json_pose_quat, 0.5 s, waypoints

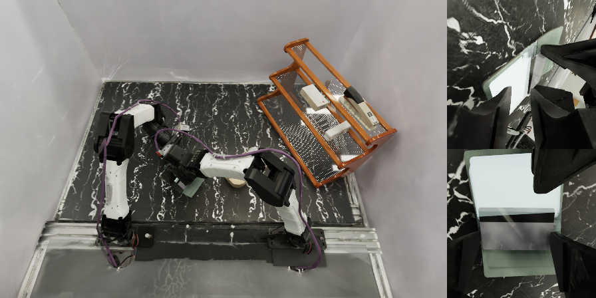R 218 110 26, 30 41 -86, 81 -58 1, 85. L 283 149 31, -41 -67 -62, -30 -54 79, 22. Camera -179 -40 931, 51 0 -86, 1 -100 1
{"right": {"position": [0.218, 0.110, 0.026], "rotation": [0.116, -0.858, -0.442, -0.233], "gripper": 0.085}, "left": {"position": [0.283, 0.149, 0.031], "rotation": [0.419, 0.869, -0.232, -0.125], "gripper": 0.022}}

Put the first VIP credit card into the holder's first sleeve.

{"right": {"position": [0.221, 0.112, 0.026], "rotation": [0.117, -0.860, -0.441, -0.228], "gripper": 0.082}}
